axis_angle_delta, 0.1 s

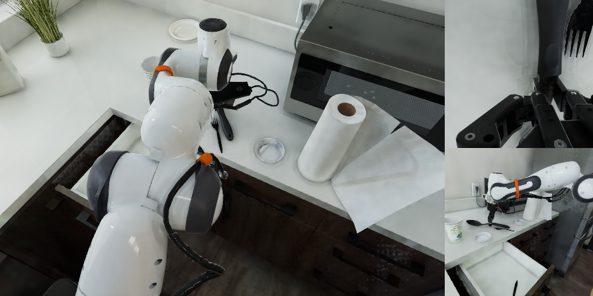R 767 279 24, 13 4 -99, -75 66 -7, 18. Camera 149 -121 799, 50 31 -81, 53 -85 0

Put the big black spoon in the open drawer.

position: -0.4 -0.2 0.1; rotation: -0.26 0.96 0.05 0.7; gripper: 0.0
